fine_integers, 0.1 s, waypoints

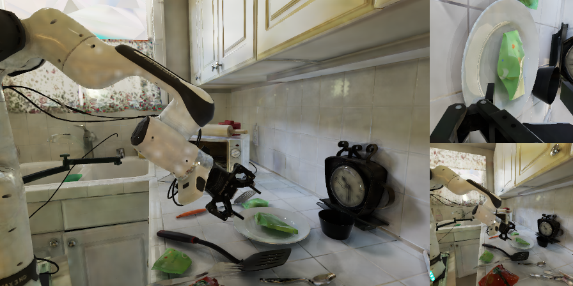R 537 -274 90, 76 -15 -63, 61 -16 78, 75. Camera 113 -726 350, 56 81 -15, 82 -57 -2
53688,-27422,9038,18515,14621,7334,7506

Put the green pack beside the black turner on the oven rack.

49094,-25478,11725,18435,15988,10638,8711
